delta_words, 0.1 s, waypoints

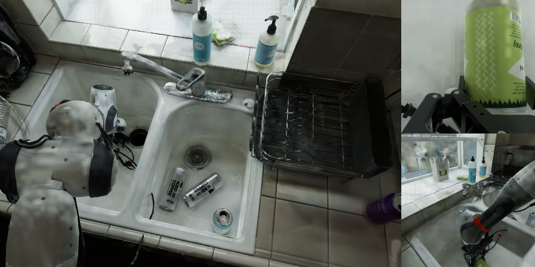R -403 1052 419, -19 85 -48, -93 0 36, 68. Camera 828, 0 88 47, 100 0 0

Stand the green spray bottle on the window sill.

R up 4 tipaway 0 close 41
